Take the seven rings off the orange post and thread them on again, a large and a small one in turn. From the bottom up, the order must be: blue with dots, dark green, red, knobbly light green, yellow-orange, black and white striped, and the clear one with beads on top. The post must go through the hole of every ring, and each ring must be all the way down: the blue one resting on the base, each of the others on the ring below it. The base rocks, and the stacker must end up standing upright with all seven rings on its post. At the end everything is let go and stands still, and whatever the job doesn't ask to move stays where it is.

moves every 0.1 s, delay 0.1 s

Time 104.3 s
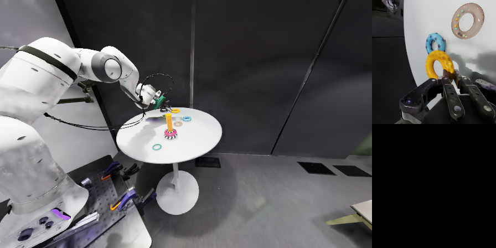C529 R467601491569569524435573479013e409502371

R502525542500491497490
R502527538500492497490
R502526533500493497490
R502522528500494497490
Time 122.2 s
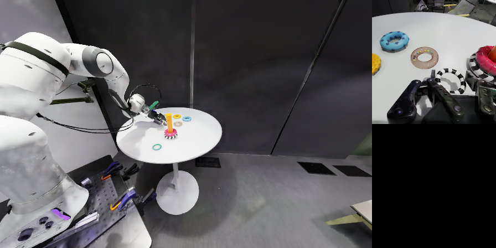C529 R461614454584553491490499401059e400497372

R502509513501500496490
R502505512502500496490
R502503512502500496490
R502501511502500497490
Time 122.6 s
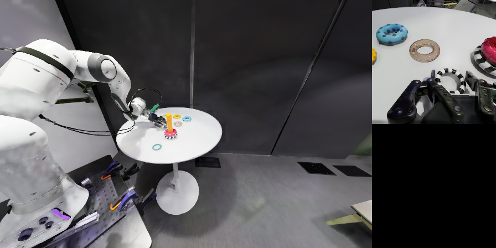C529 R461620454585552490490499401059e400502374

R501499511501500497490
R501498511501500497490
R501499511501500497490
R501499510501500497490
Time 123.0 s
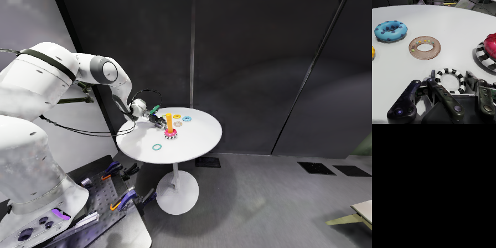C529 R461622455585552490489499401059e400504375

R501499509501500497490
R500499508501499497490
R500499508501500497490
R500499508501500497490
R500499507501500497515
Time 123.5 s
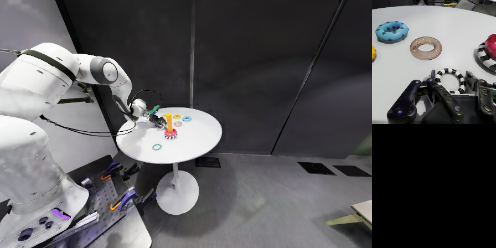C529 R461622455585552491490499401059e400505375

R500499507501500497515
R499499507501500498515
R500497506501500498508
R501494506
